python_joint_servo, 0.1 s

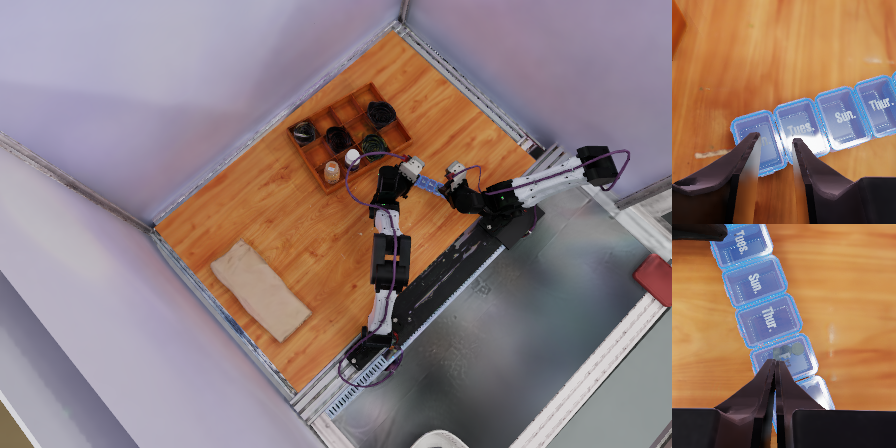R joints 59 52 13 -10 46 38, 193 -188 43, 85 2 -53, 4 -100 2, 1. L joints -47 122 69 23 34 16, 294 -144 43, 7 -91 -41, -99 -9 4, 16. Camera 90 399 1467, 17 -17 -97, -68 -73 1
right.servo_j([1.033, 0.899, 0.222, -0.180, 0.798, 0.671])
right.gripper.move(0.001)
left.servo_j([-0.825, 2.137, 1.210, 0.404, 0.598, 0.280])
left.gripper.move(0.016)

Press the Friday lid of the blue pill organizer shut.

right.servo_j([1.060, 0.816, 0.361, -0.512, 0.824, 0.691])
right.gripper.move(0.041)
left.servo_j([-0.813, 2.023, 1.229, 0.292, 0.609, 0.285])
left.gripper.move(0.050)
